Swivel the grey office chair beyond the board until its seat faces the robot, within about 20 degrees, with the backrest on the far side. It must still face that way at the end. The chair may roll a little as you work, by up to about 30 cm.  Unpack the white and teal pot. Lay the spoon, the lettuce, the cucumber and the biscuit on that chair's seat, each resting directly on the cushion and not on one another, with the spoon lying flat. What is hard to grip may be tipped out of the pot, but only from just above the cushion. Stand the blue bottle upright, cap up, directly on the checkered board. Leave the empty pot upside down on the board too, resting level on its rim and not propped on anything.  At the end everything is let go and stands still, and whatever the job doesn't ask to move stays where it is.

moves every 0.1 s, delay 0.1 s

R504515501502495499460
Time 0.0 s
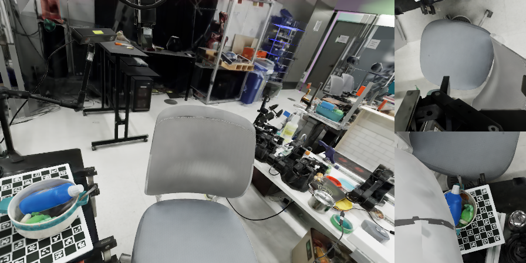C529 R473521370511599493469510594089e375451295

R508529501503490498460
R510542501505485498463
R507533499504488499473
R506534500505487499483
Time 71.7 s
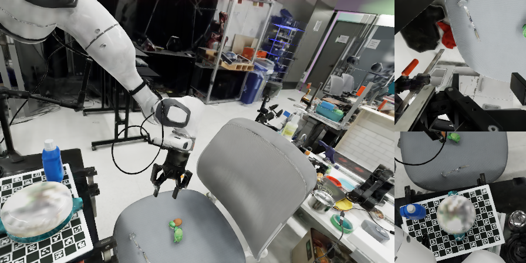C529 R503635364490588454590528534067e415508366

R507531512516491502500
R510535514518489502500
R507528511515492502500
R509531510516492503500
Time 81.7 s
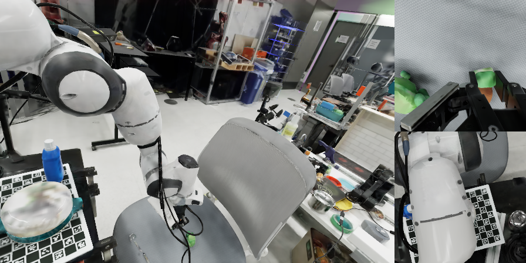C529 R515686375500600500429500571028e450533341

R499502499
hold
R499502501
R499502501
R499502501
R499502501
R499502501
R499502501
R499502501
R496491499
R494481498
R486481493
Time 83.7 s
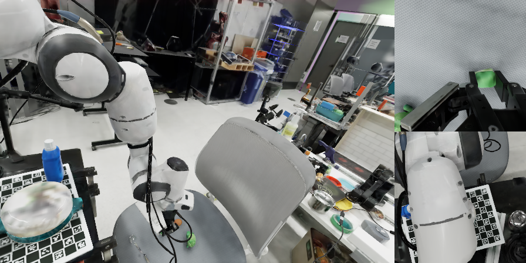C529 R506686367499600497430502571028e450527341

R503499512503499499490
R503501512503499499490
R503501512503499499490
R503501512503499499490
R503501512503499499490
R503501512503499499490
R503501511503499499490
R503501511503499499490
R503501510503499499490
R503501508
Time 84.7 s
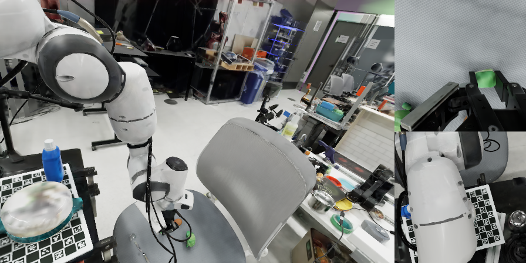C529 R506686368500600498430501571028e450527341

R503501506
R503501503
R503500501
R503500500
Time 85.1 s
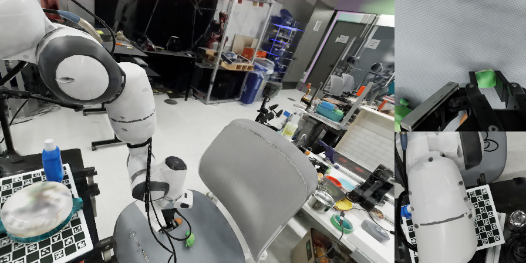C529 R505686370500600500429500571028e450527341

R503500499
R503500499
R503500499
R503500499
R503500499
R503500499
R503500499
R503500499
R503500499500500500526
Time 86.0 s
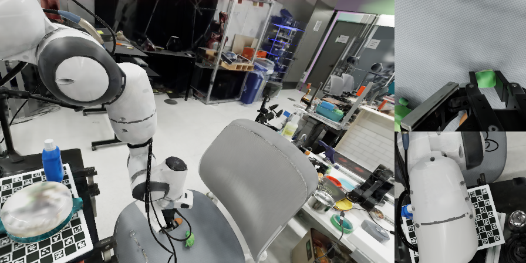C529 R505686370500600500429500571028e450527340

R503500499500500500526
R503500499500500500526
R502500499500500500517
R500498501500500500508
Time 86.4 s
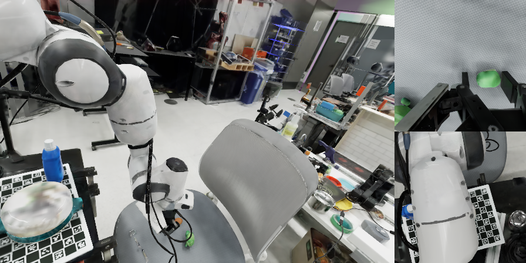C529 R506687369500600500429500571050e450528340

R500497501
R500497501
R500497500
R500497500
R499497499
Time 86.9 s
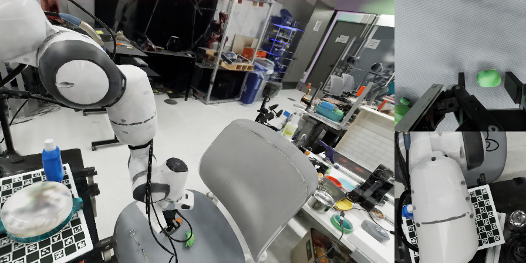C529 R507687370500600501429500570054e450528340

R499498499
R499498499
R499498499
R499498499
R499498499
R499498499
R499498499
R499498499
R499498499
R498498499
R498499498
R498499498
R498499499
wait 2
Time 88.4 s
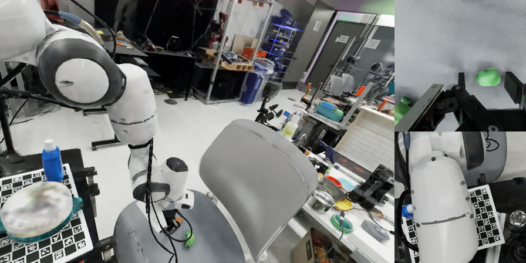C529 R506687370500600501429500571054e450527340

hold
R500478500499500501535
R500456500499500500535
R499435500499500501532
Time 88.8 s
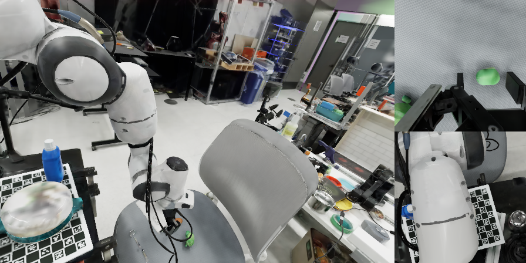C529 R507685370501600501429500571062e450525340

R497422498499500501523
R495440495499500501513
R493462493
R492485492
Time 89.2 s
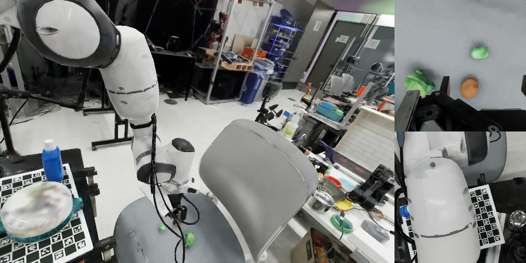C529 R508664371501600502429499571089e448510338

R494499493
R497504495
R501503497
R503502499
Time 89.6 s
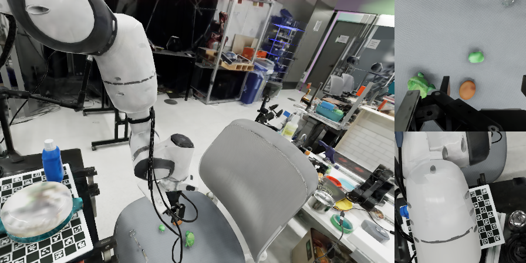C529 R505664369499600501429499571089e447506338

R504501500
R503502501
R503502501
R503502501
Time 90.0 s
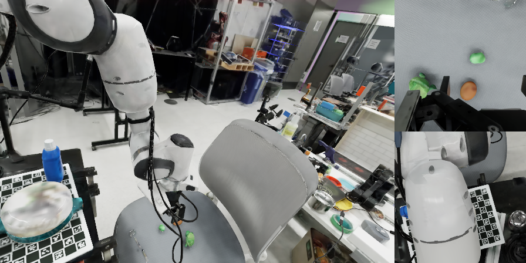C529 R506663369500600500429500571089e446506338

R503502501
R503502501
R502502501
R502502501
R501502501
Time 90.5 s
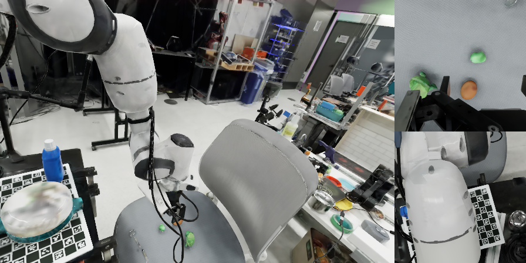C529 R506663369500600500429500570089e446506338

R501502501
hold
hold
hold
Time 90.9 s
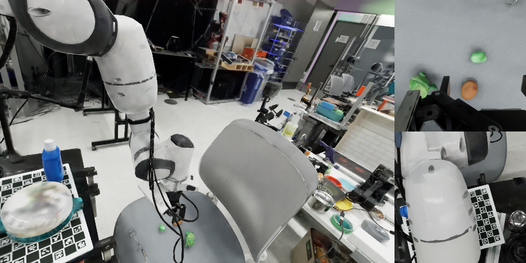C529 R506664370500600500429500571089e447507338

hold
hold
hold
hold
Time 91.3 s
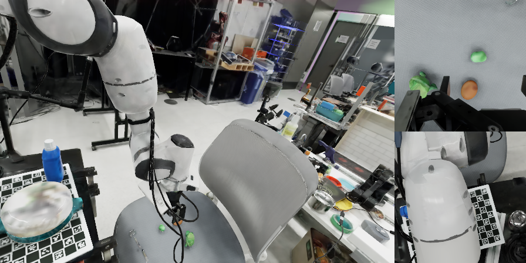C529 R506664370500600500429500571089e447507338

hold
hold
hold
hold
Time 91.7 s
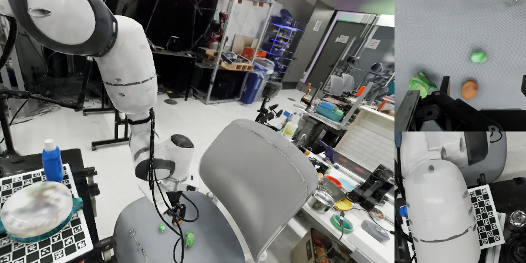C529 R506664370500600500429500571089e447507338

hold
hold
hold
hold
